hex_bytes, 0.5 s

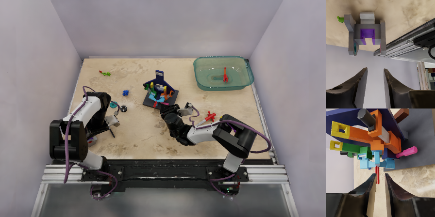R 7 841 479, -12 24 96, 50 86 -15, 17. L -370 855 323, -37 89 -26, 54 -2 -84, 28. Camera 954, 0 87 48, 100 0 0

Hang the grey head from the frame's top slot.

800800800800800800CE66F873379081FC1988E1B8
